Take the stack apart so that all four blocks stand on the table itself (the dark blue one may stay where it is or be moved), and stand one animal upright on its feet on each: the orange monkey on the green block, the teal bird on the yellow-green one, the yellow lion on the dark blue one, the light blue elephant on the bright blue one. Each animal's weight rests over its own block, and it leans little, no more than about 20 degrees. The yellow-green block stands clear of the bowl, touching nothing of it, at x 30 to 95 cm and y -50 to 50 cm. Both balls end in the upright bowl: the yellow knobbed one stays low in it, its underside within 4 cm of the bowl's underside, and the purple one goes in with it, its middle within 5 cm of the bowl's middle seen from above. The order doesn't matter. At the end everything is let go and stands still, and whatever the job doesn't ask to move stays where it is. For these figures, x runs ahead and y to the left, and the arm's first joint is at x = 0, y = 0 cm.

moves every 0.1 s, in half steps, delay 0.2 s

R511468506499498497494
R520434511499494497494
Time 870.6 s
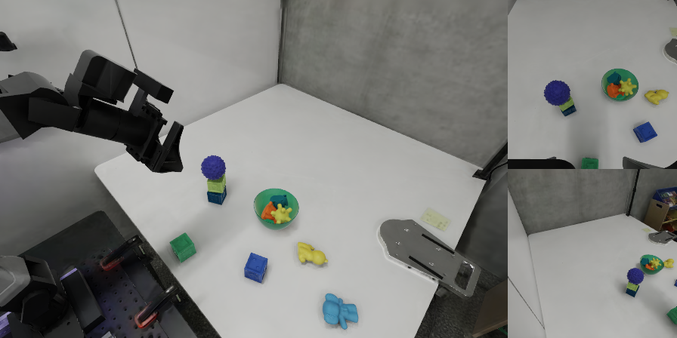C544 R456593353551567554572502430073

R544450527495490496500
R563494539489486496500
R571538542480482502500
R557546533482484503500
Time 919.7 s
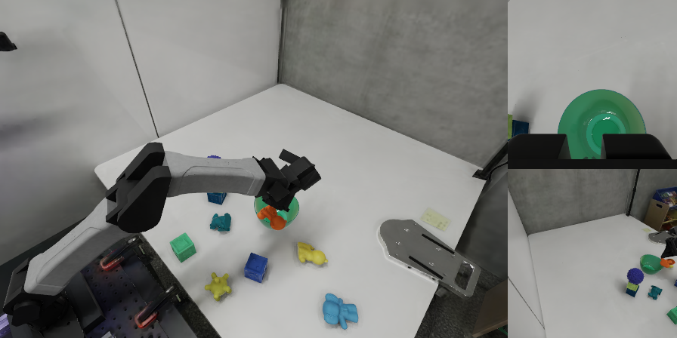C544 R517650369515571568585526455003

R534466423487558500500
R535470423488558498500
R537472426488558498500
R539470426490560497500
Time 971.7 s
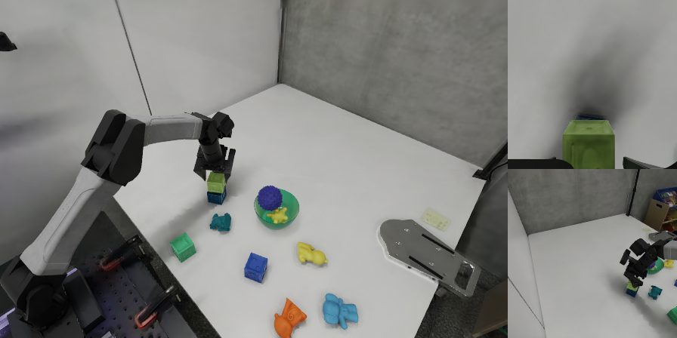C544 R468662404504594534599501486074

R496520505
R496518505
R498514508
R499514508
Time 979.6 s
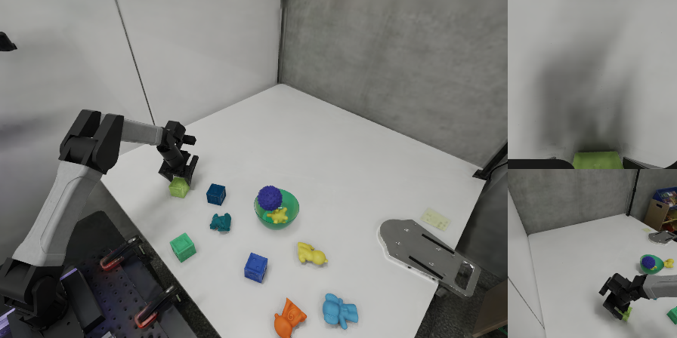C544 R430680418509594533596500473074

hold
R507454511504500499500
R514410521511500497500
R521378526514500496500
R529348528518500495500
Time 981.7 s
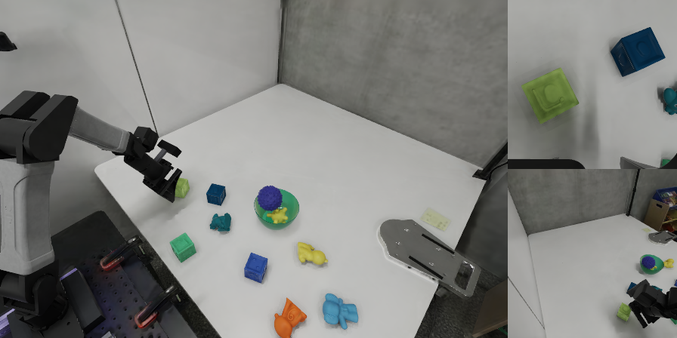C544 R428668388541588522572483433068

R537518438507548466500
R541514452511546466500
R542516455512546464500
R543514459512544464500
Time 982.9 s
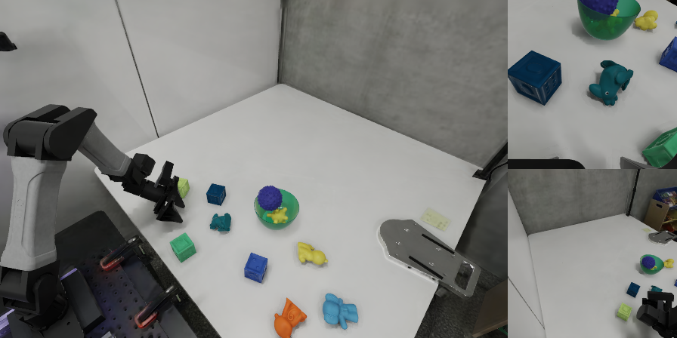C544 R443676378583555502511487401068

R545488490528528459500
R535486484519520468500
R533486481509514478500
R532486485506510483500
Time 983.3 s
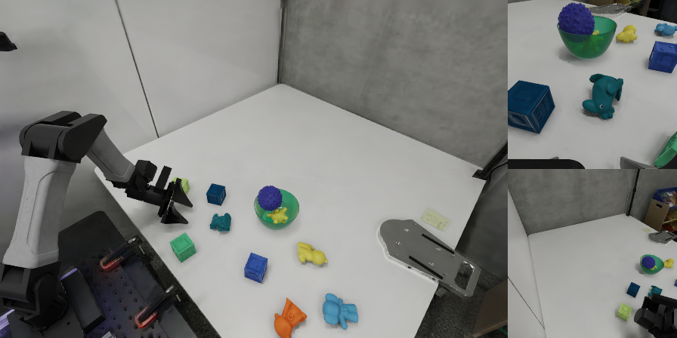C544 R448678379592539497496501400068

R530492480500508487500
R531500470492506491500
R532502466490506492500
R532502460487506494500
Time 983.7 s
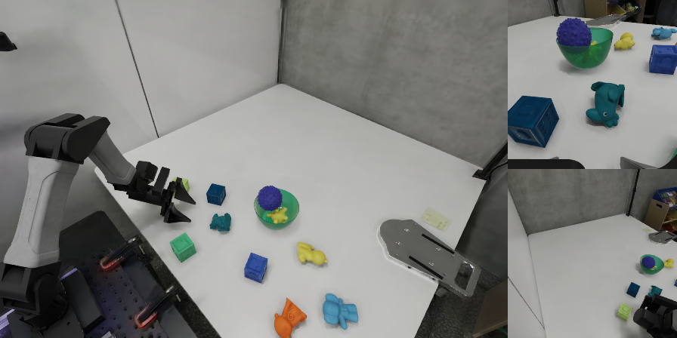C544 R450677381594533497494510401068

R526506458487506496500
R520506458485506495500
R515504461487506496500
R512500464489504496500
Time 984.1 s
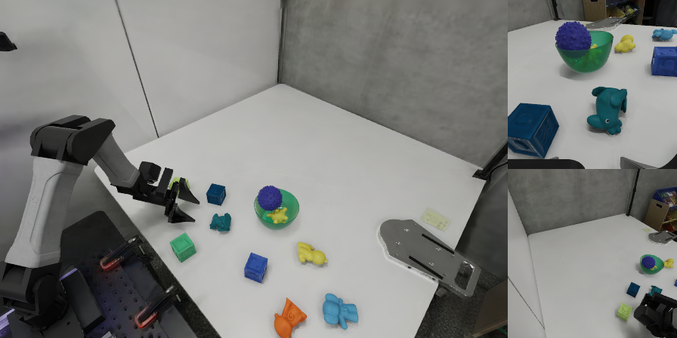C544 R453677381595531497493511401068

R511498466490504497500
R511498466489504496500
R511498468489504496500
R510496476492504498500
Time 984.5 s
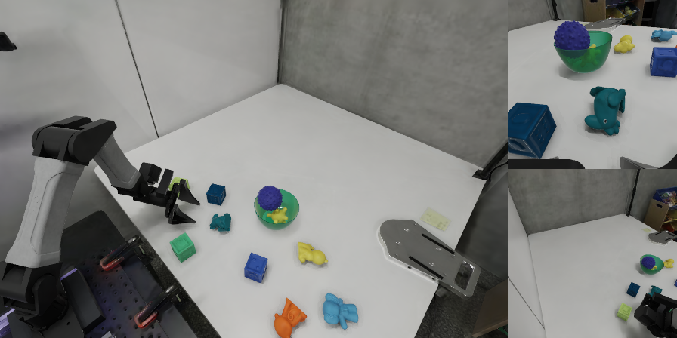C544 R454678380595531496493510401068

R507496485
R504496495
R503496499
R501496503
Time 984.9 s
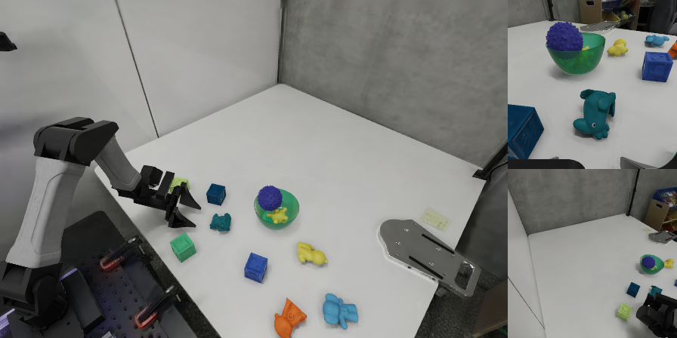C544 R455678376595529494492505401068

R501496503
R501496504
R501496504
R501496504
R501496504
R501496504
R501496504
R501496504
R501496504
R501496504
R501496503
R501496504
R499496504
R499496504
R508498502
R516502503
R523506499499498504500
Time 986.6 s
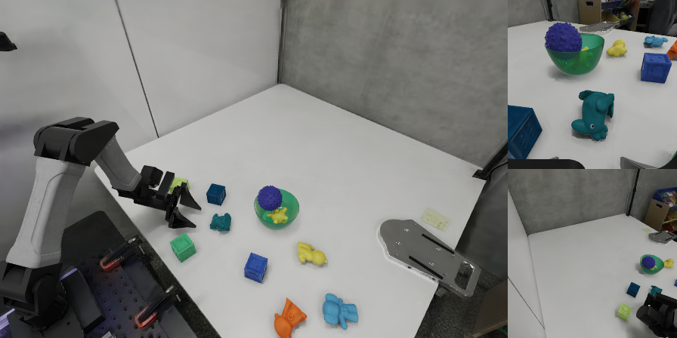C544 R455678376595529493491505401068

R525512493494496506500
R525518489491496508500
R523522487487496506500
R521524486488494505500
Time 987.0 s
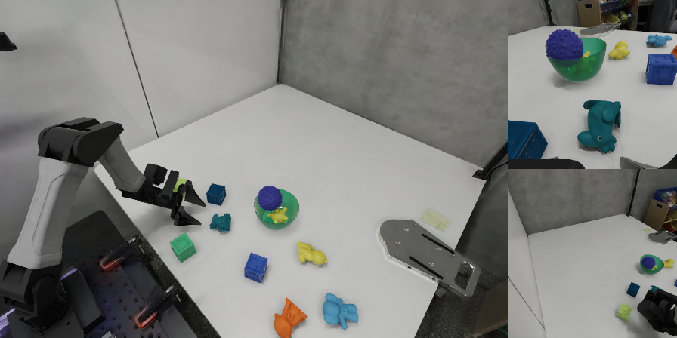C544 R460676378596529494490511401068

R521528488488494505500
R520536485485494506500
R518542483484496505500
R509544484484496505500
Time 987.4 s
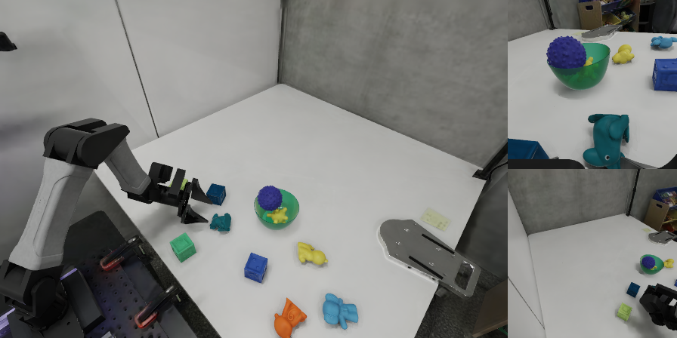C544 R465674379596528495490514401068

R507548484484496505500
R510544489488496505500
R512542489488496505500
R511542487488498505500
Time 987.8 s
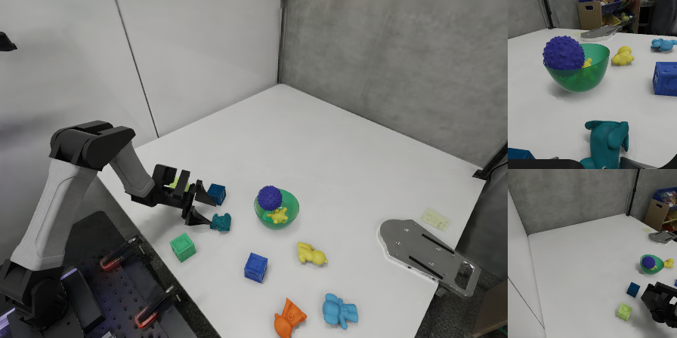C544 R469675378596528494491512401068

R509544486488498505500
R506544487488496505500
R506544487488496505500
R502540488488496505500
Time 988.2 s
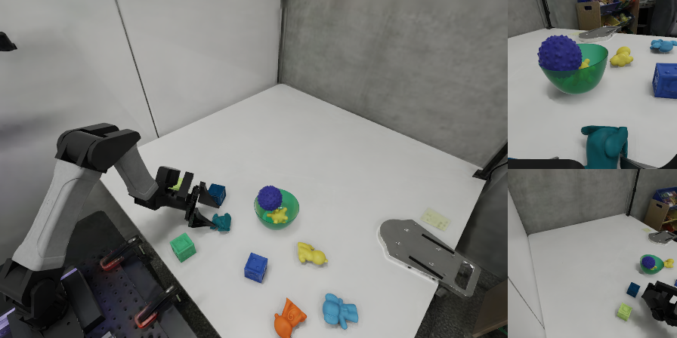C544 R471677377596527493490511401068

R497538491490496505500
R494536492490498505500
R494536494492498506500
R494534494492498506500
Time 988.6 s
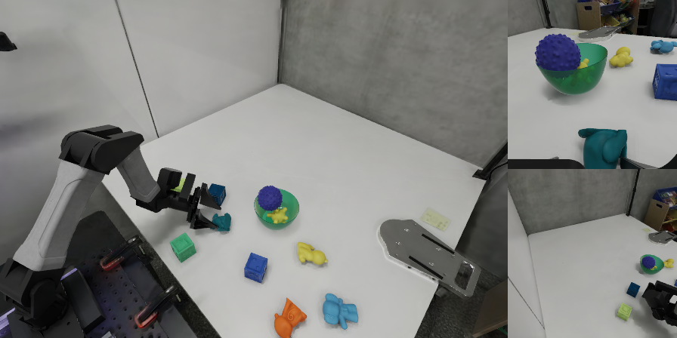C544 R472678376596527493490510401068

R494534494492498506500
R494530492492498504500
R495520496
R498508499
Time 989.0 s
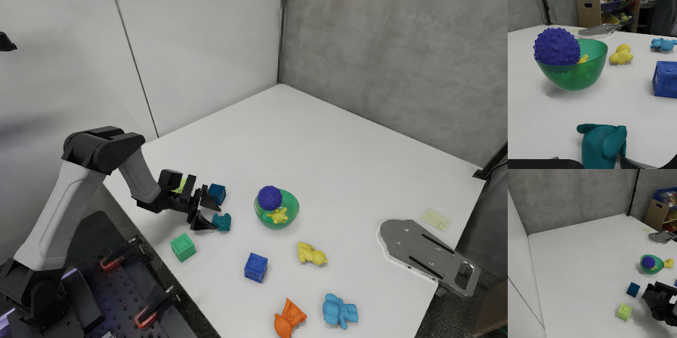C544 R472680375596528493491507401068

R501500504
R501498504
hold
hold
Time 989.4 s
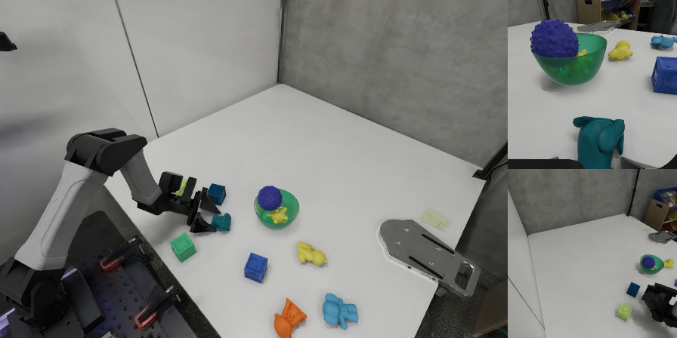C544 R472682375595529493491506401068

hold
R500500500500500500495
R498500499500500500495
R500500500500500500489
R500500500500500500489
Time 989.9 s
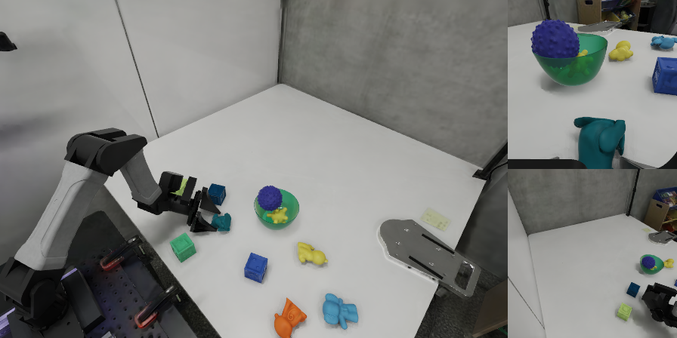C544 R472682375595529493491506401063

R500500500500500500495
R498500499500500500489
R498500499500500500489
R498500499500500500489
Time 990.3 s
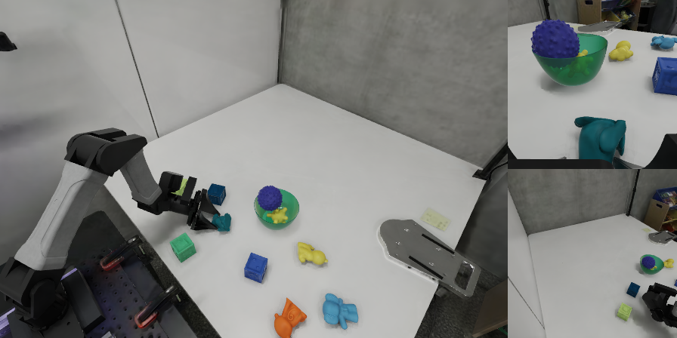C544 R472682375595529493491506401049

R499500497500500500489
R499500497500500500495
R498500499500500500489
R498500499500500500495
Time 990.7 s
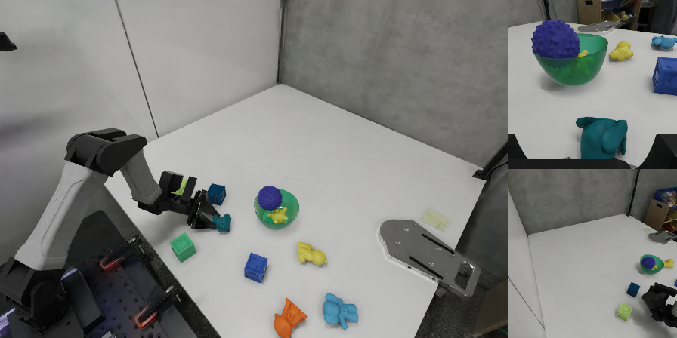C544 R472682375595529493491506401041

R499500497500500500495
R501500498500500500495
R501500498500500500505
hold
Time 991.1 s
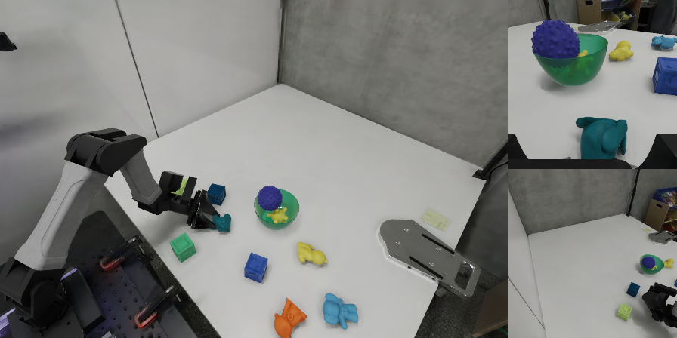C544 R472682375595529493491506401041

hold
R501458503504500499500
R504414508507500498500
R502396513512498502500
R506388527520496502500
R500416527523492512500
R492446518522490522500
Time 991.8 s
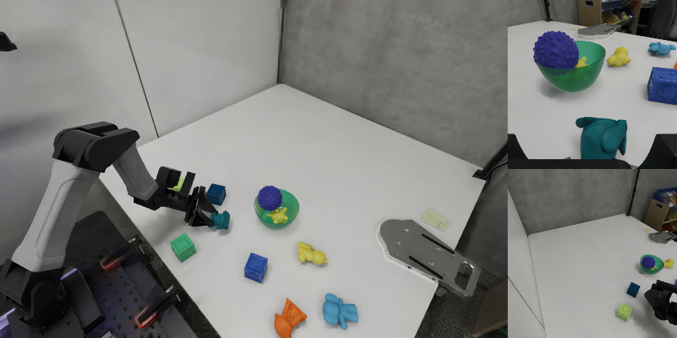C544 R471672375595530494492506401041

R483472513525486533500
R478480516530486537500
R472480522534486543500
R464480526536488545500
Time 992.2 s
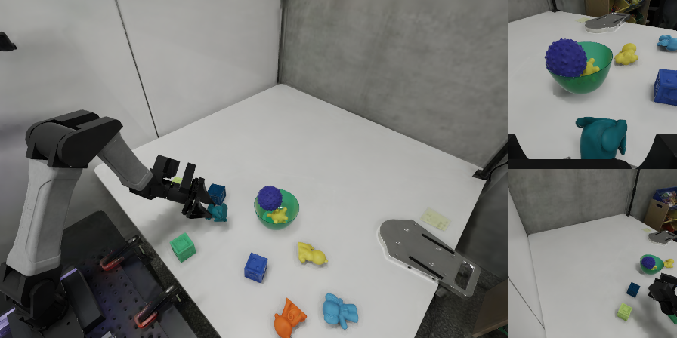C544 R469668376591542501496510401041

R458478526538490546500
R452474524537492548500
R446472518536494550500
R444470517536496550500
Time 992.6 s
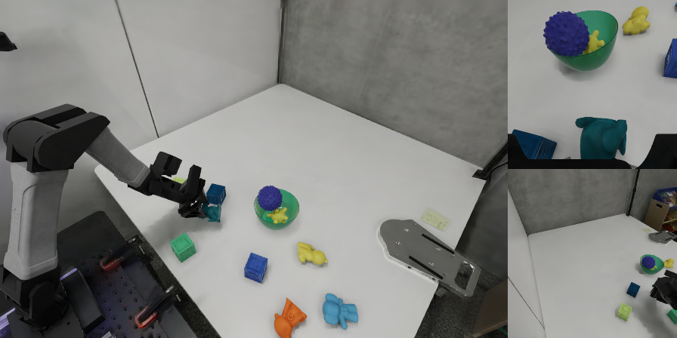C544 R463668376578562511498521402041

R441466514535498549500
R437464513532500550500
R436460515532502550500
R439456518532504550500
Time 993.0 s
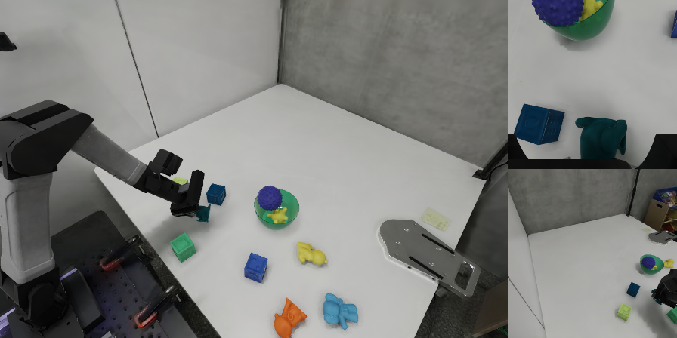C544 R454667377559578521493531405041

R445448526532504550500
R449444534532506550500
R453442541532508550500
R458436552532508550500
